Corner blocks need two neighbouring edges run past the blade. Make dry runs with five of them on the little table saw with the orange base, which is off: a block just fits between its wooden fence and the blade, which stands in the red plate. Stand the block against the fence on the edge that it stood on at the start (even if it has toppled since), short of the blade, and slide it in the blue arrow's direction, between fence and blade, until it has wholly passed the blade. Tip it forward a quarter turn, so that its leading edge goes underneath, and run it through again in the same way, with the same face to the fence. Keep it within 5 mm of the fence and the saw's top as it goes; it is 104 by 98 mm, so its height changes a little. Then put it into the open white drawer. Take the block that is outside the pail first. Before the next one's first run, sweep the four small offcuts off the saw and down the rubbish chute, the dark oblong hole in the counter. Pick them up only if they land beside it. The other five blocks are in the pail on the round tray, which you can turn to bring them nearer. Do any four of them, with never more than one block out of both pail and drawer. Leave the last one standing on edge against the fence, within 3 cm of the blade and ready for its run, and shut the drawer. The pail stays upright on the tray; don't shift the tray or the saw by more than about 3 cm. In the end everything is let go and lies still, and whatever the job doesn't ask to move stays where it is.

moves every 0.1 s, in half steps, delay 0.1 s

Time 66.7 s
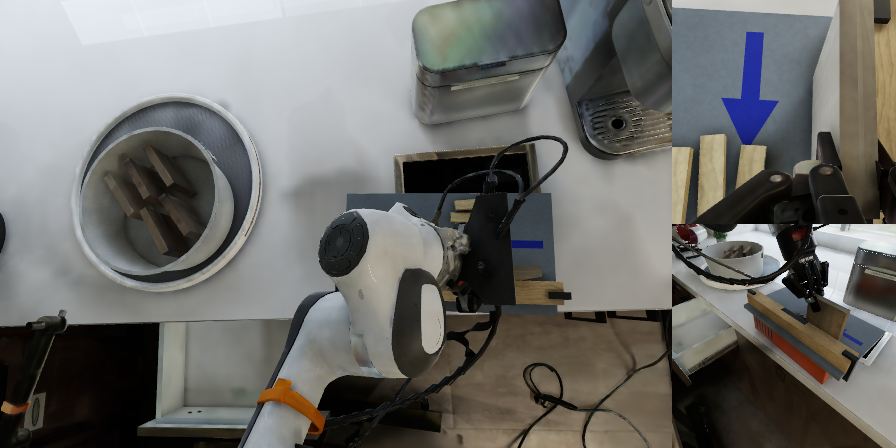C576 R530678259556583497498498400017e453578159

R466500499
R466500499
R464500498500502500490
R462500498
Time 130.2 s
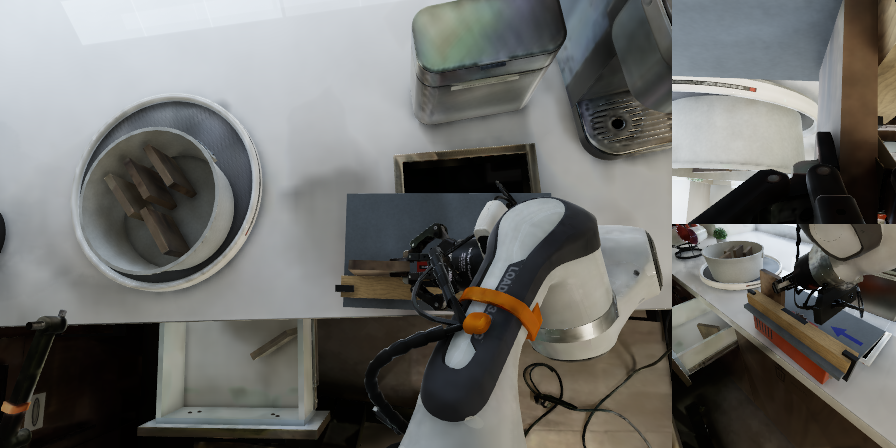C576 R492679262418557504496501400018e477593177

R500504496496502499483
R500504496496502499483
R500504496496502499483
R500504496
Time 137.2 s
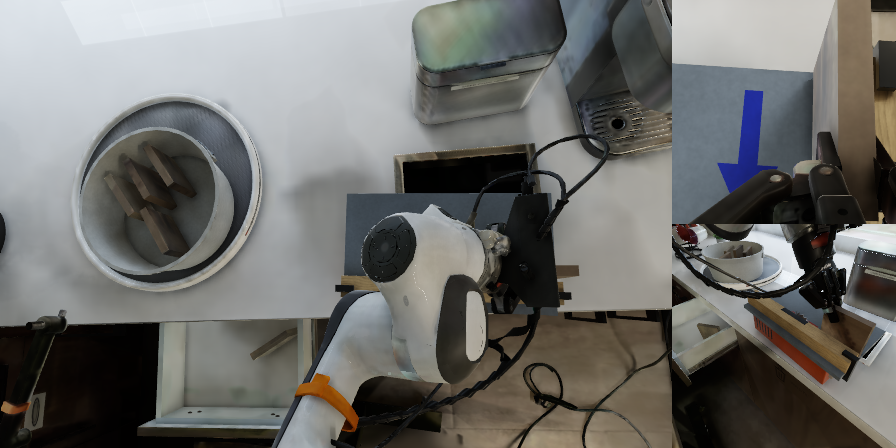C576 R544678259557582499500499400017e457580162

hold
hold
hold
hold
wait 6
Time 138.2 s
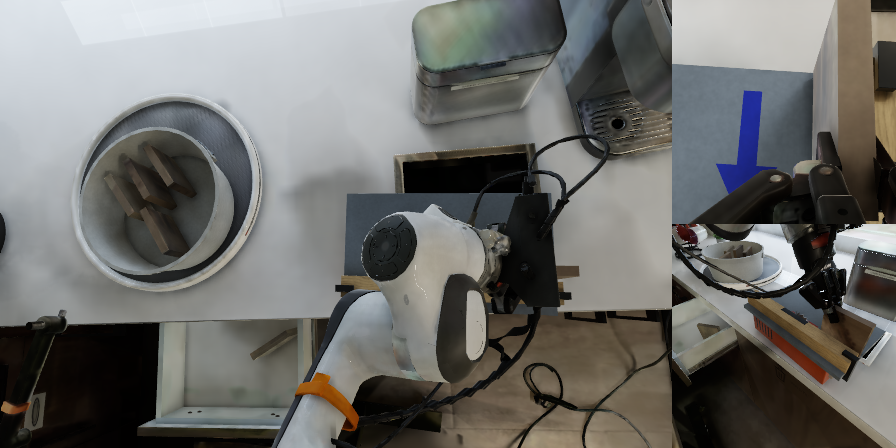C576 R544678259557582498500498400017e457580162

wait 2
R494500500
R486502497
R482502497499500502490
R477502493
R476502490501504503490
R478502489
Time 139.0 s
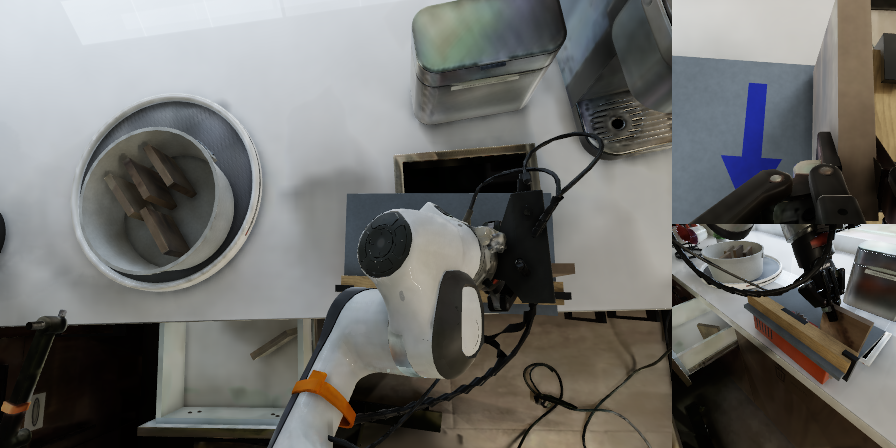C576 R542679260556583498500498400017e457580162

R483500489
R486500486
R488500487
R491498485
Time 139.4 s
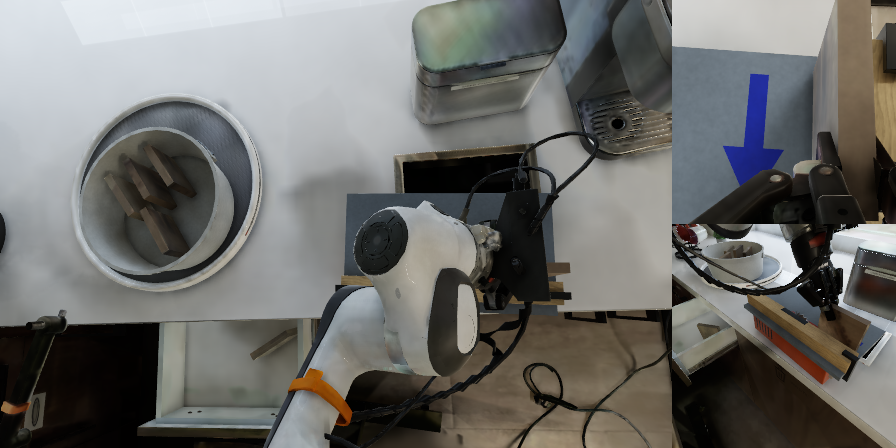C576 R541679260556583498500497400017e457580162

R491498485
R490498487
R490498487
R490498487
R493498491
R496498494
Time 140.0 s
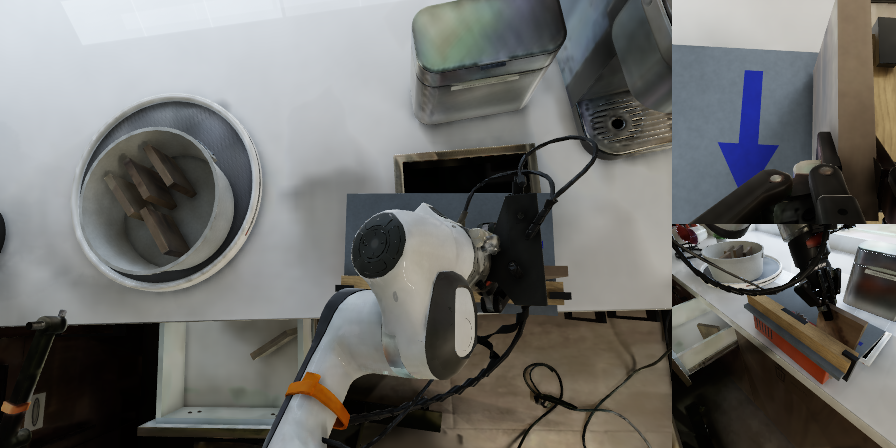C576 R540679259556583498498498400017e456580161

hold
hold
hold
hold
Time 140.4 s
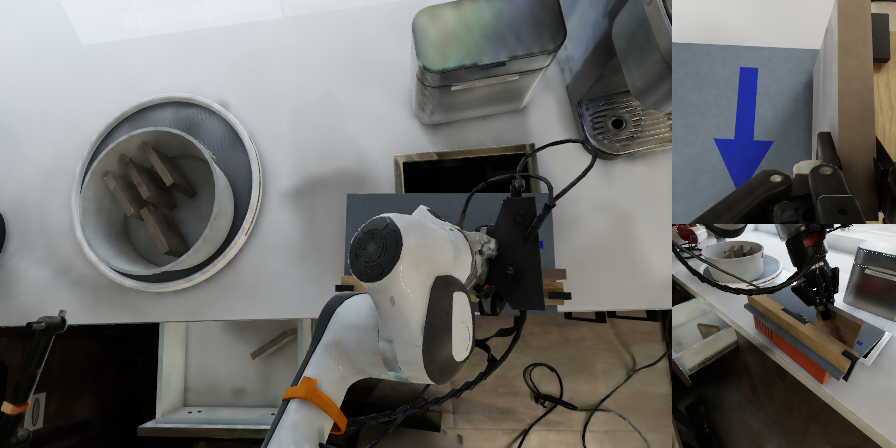C576 R539679258556583498498499400017e456579160

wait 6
R497502501
R490502503
R486502503
R482500501
R487498501
R490498498
R494498498
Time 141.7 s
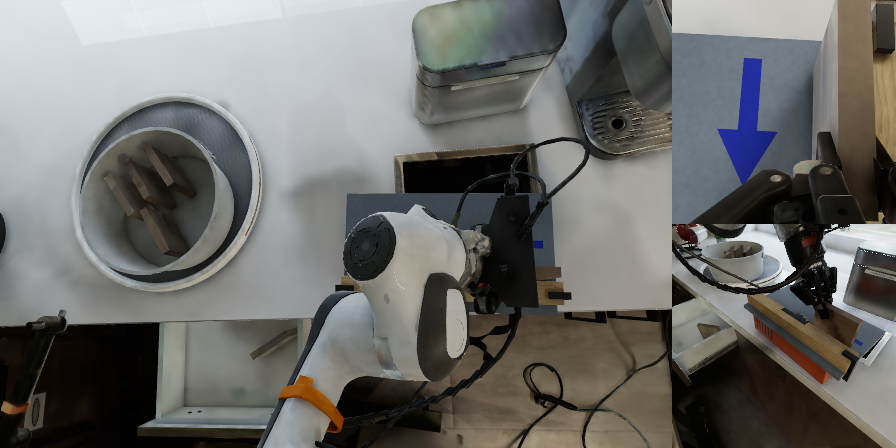C576 R537679259556583498499498400017e456579161

R495498496
R495498496
R495498496
R495498496
R497498497
hold
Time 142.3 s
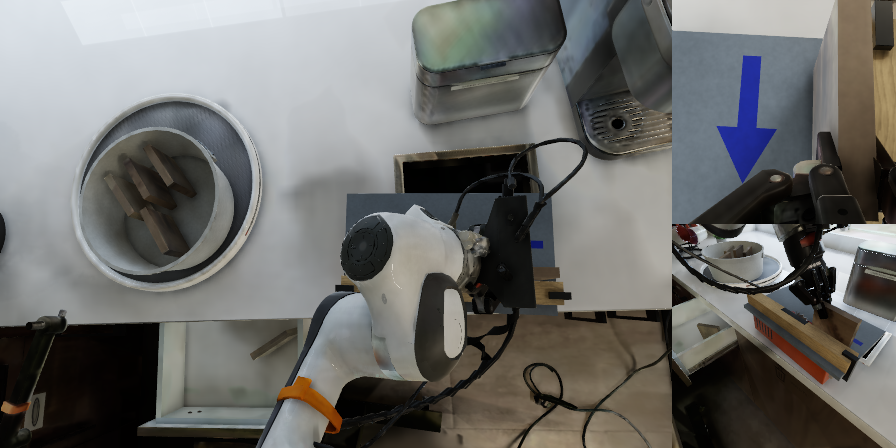C576 R537679259556583498498499400017e455579160

hold
R496498500
R493498501
R487498501
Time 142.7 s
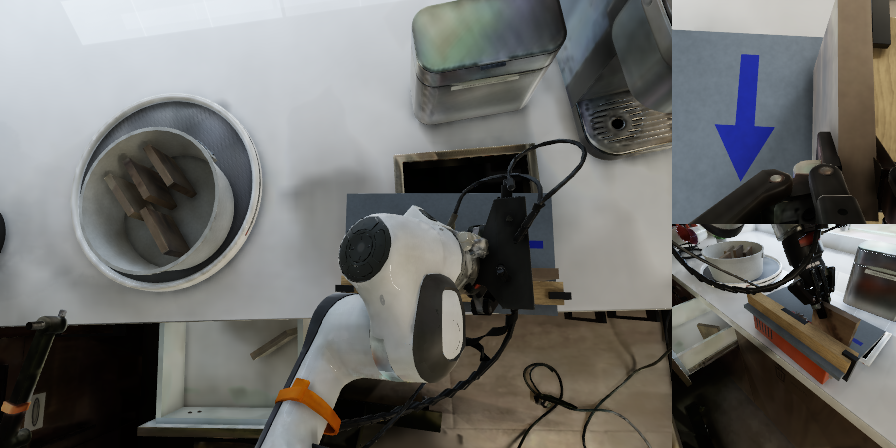C576 R536679258556583498498499400017e455579160

R484498502
R480498503
R478498502
R473500502
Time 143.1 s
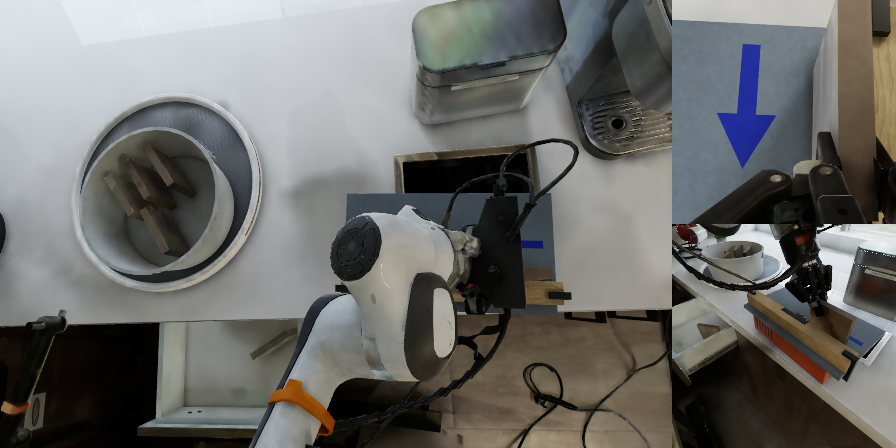C576 R534679259556583498498499400017e454579159

R471500501
R469500503
R467500502498502499490
R467498502
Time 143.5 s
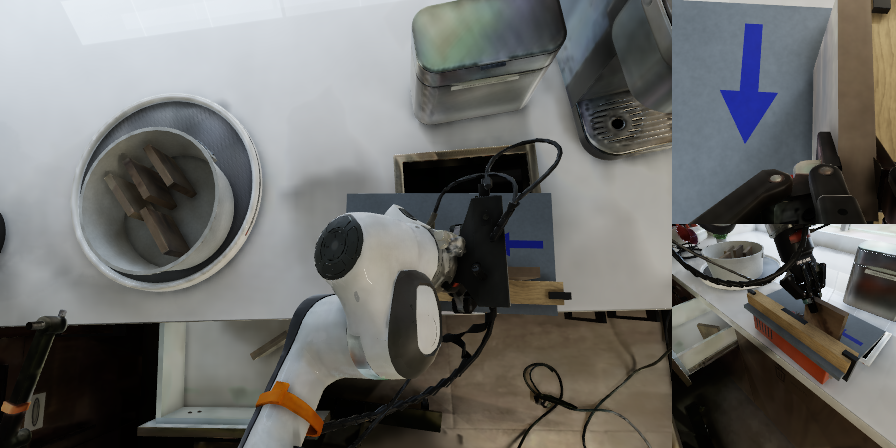C576 R529679259556583497498498400017e453578158

R466498504
R466498504
R464500503
R462500502
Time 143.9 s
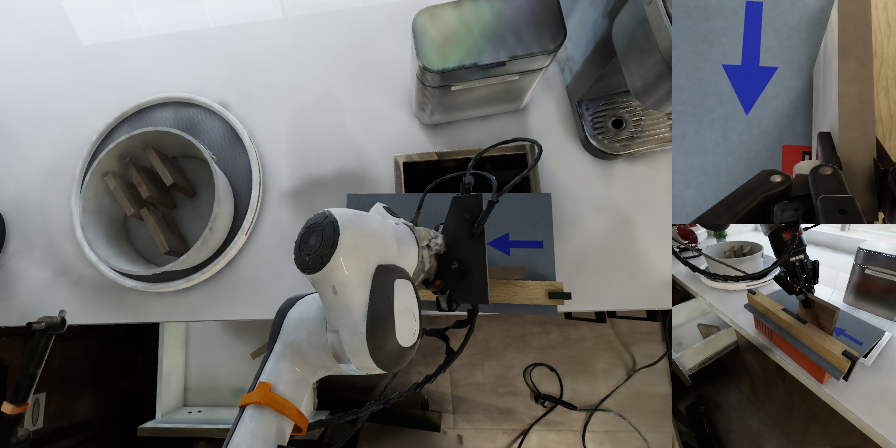C576 R523678260556583496497498400017e452578158

R461500501
R460500503
R460500503
R460500503
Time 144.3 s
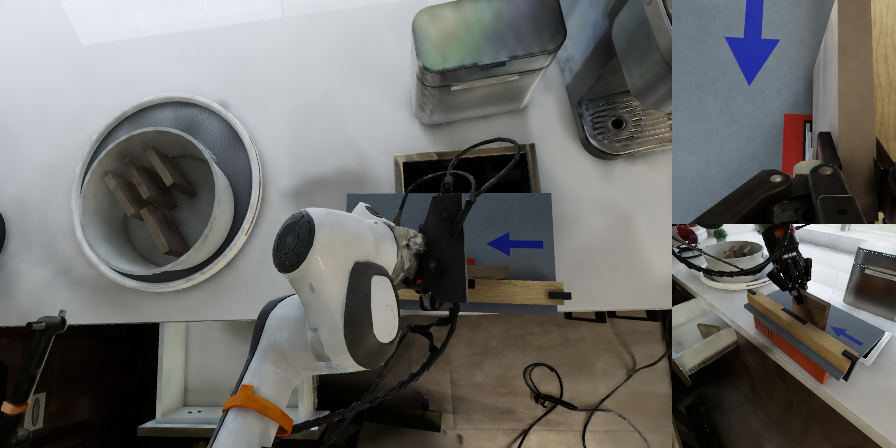C576 R517678260557582496497498400017e450578157

R458500502
R458500502
R456500502
R456502502
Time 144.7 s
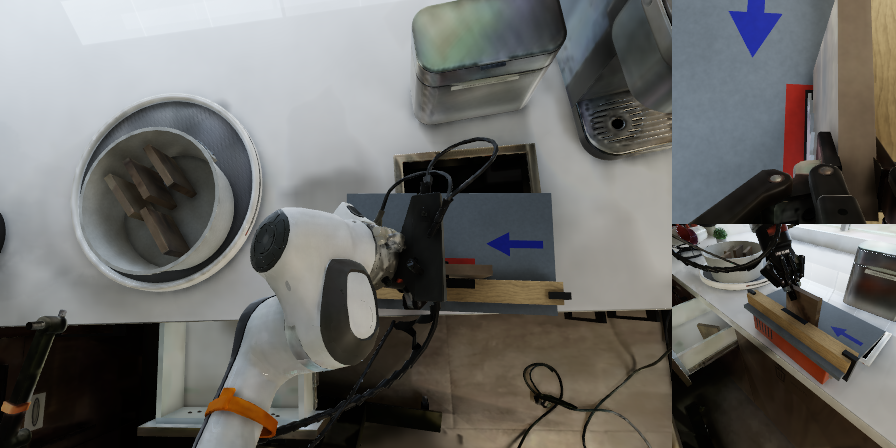C576 R512678260557582497498498400017e449577156

R456502502
R456502502
R456502502
R454502501
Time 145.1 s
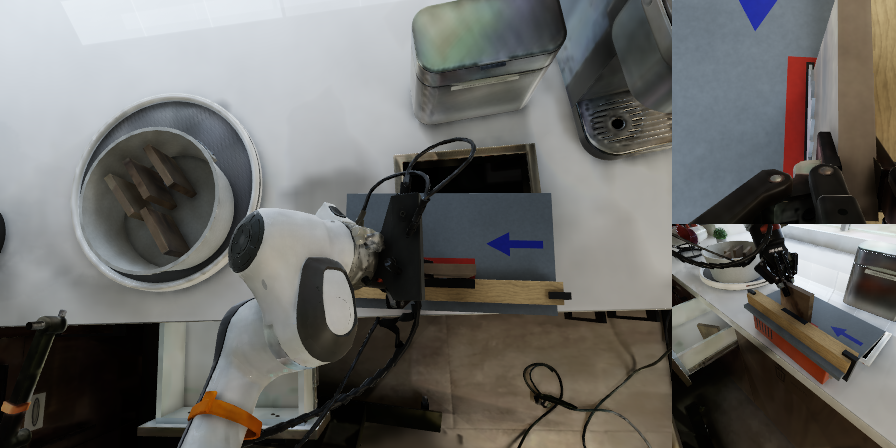C576 R505678261558581497498498400017e448577155

R454502501500502506490
R452504502500502506490
R454504503
R454504503
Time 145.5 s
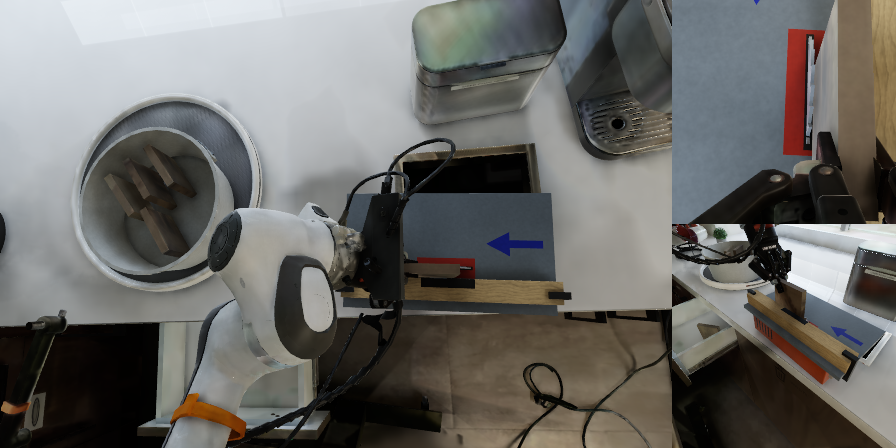C576 R500678261558582497498497400017e447577154

R454504503
R452502502
R452502502
R452502502
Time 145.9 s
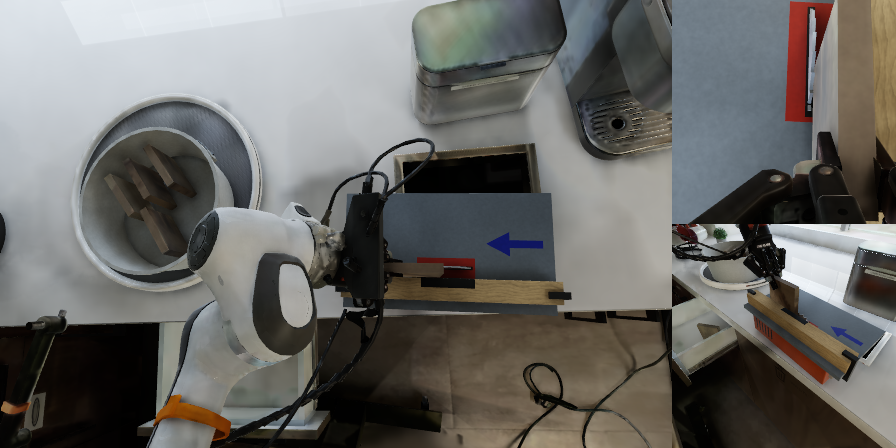C576 R493678261558582497498497400017e446577154

R452504502
R454504501
R459504501
R465504501
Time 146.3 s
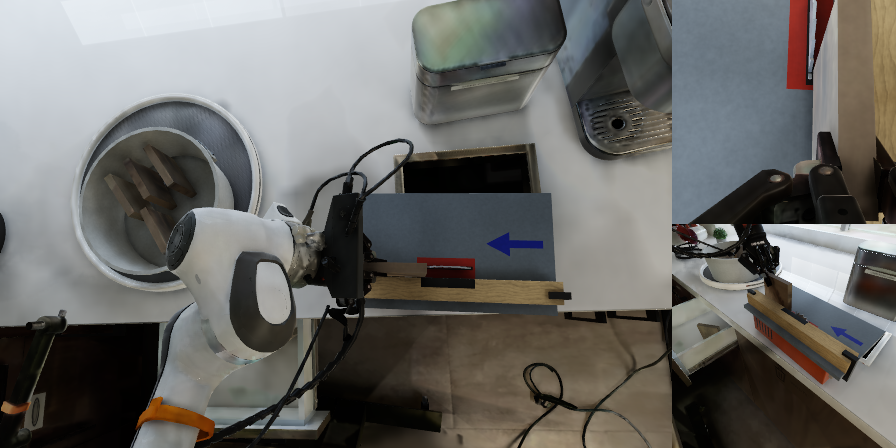C576 R486678261558582497498498400017e445577154

R471504501
R473504502
R473504502
R478502502
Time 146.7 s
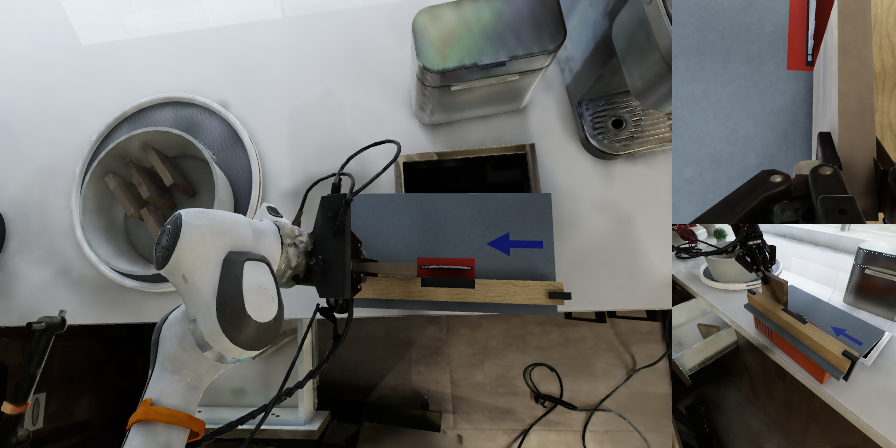C576 R483678261558582497498498400017e444577154

R480498501
R482494501500502504490
R486494503
R488496504
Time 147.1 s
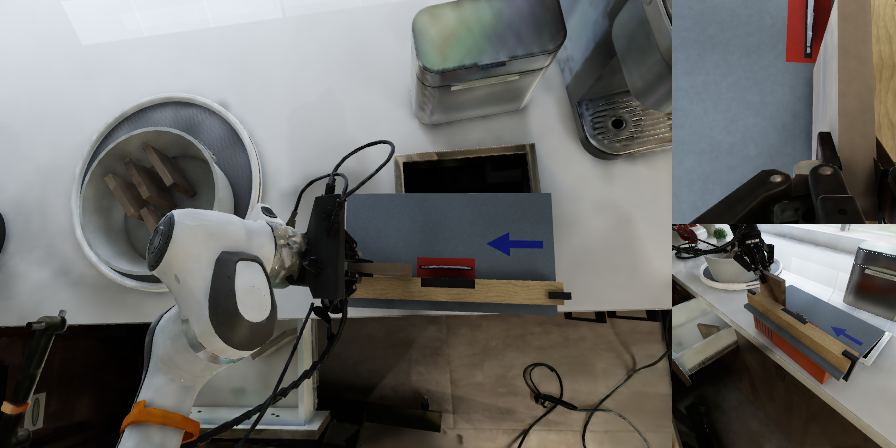C576 R482677261558581497498498400017e444577153

R490500503
R490502503
R490502503
R492502503
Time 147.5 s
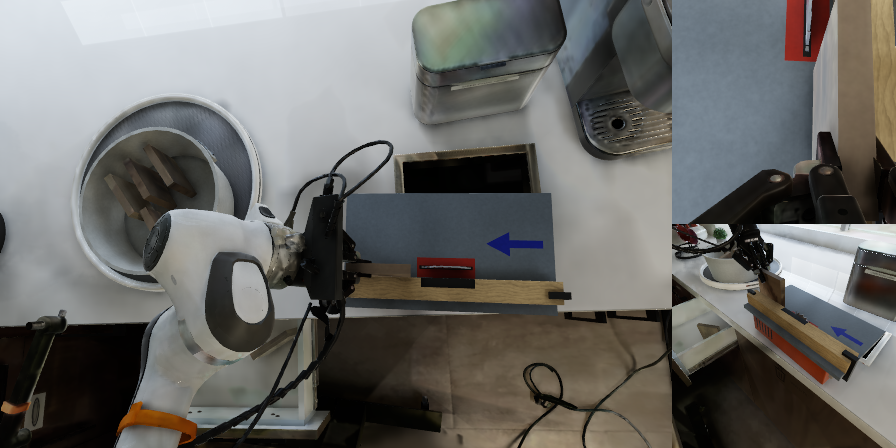C576 R481677261557582497497498400017e444577153

R496500505
R498500506
R498500506
R500500504
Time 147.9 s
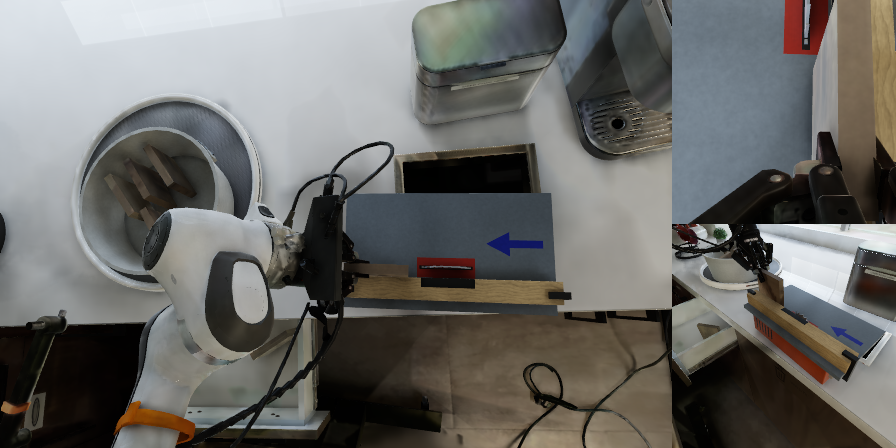C576 R480677261556583496496498400017e444577153

R500500504
R502500505
R503500503
hold
hold
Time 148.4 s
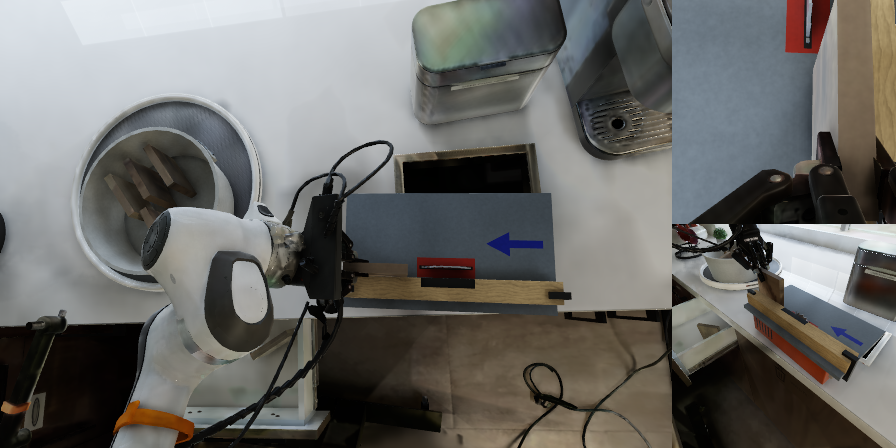C576 R480677261556583497497498400017e444577153

hold
hold
hold
hold
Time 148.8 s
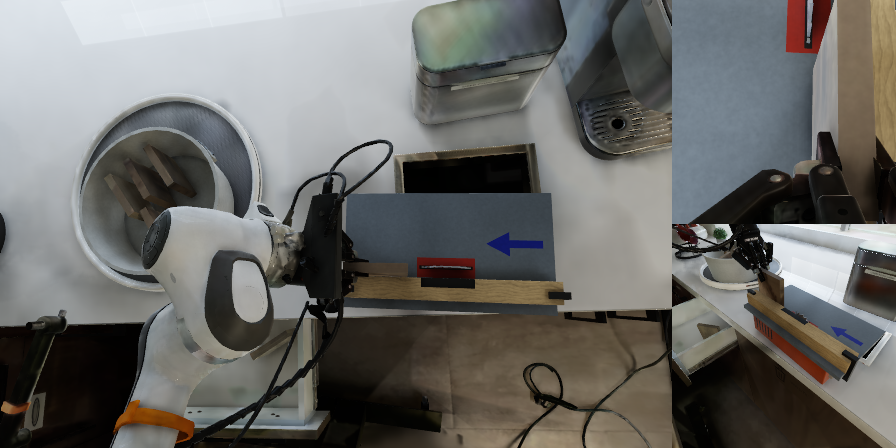C576 R480677261556583496497498400017e444577153

hold
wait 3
R499480504
R497460507
R490436509500498500490
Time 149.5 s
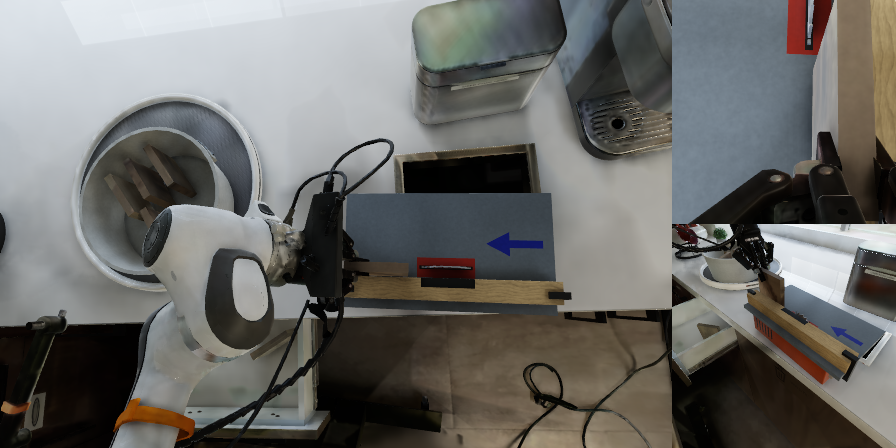C576 R481676262556583496497497400017e444577153

R481418510
R462424498503490497490
R446436489506484496490
R425460472509478493490
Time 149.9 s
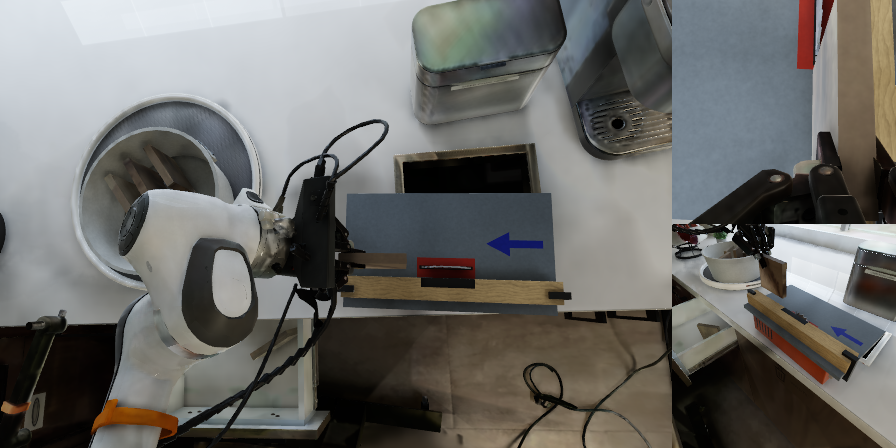C576 R478665265557582499500498400017e442576150

R414478457510472491490
R421492451510472491490
R421498449513470490490
R423500450515468489490
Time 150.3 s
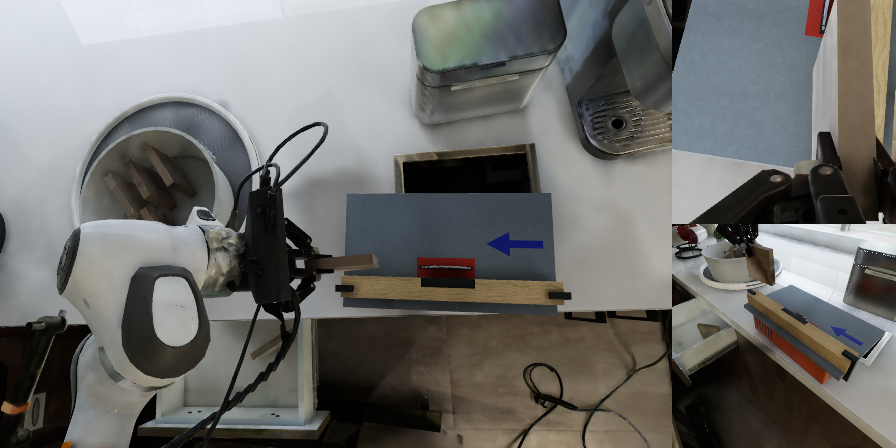C576 R465663261559581507512500401017e440575142

R421500451518466488490
R441500459516474491490
R439500458518474492490
R435500459519472490490
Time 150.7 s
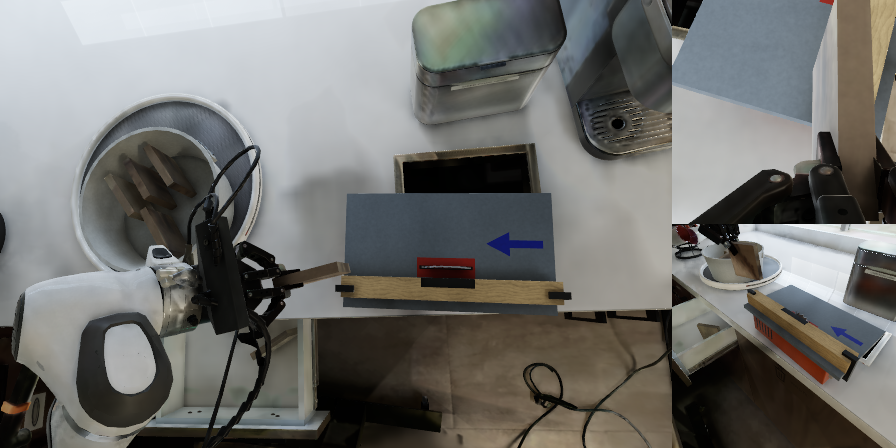C576 R455662256560578518525502403017e438575132

R423502456521468491490
R440502461518476492490
R439502458518474492490
R437502459518472492490
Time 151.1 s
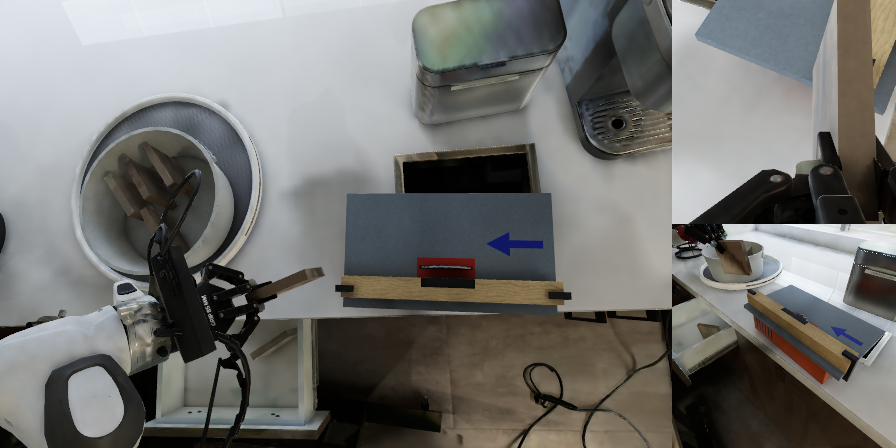C576 R443662251560574530540506408017e438577122

R425504457520468493490
R441504463517476494490
R440506461515474495490
R437510459515470495490
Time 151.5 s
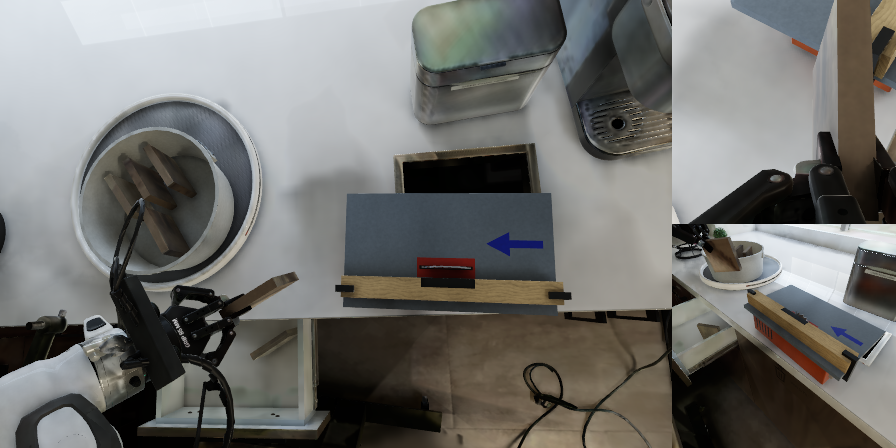C576 R432663246557571541552507415017e439579114

R429516456512466496490
R425522450510462497490
R425526446508458497490
R434526450505460498490
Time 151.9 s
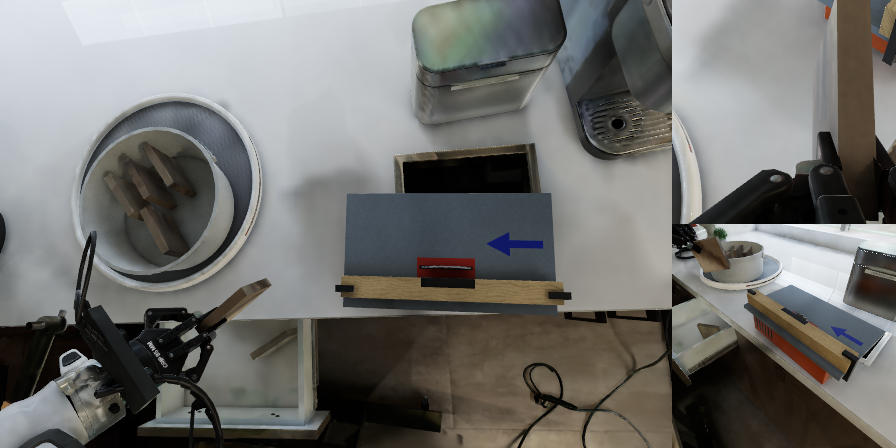C576 R420665241550569552566508425017e441581108

R437532449501458498490
R437538447496456499490
R446536452496460499490
R445542450494460500490
